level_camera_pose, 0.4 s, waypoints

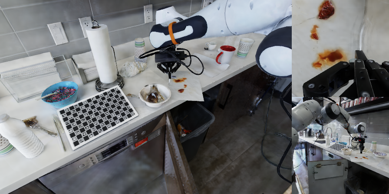R 110 483 729, 12 99 -1, -99 12 11, 2. Camera 530, -3 65 76, 100 5 0
R528621432512599499401512511002

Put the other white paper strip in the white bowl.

R518605419513599504406514468000
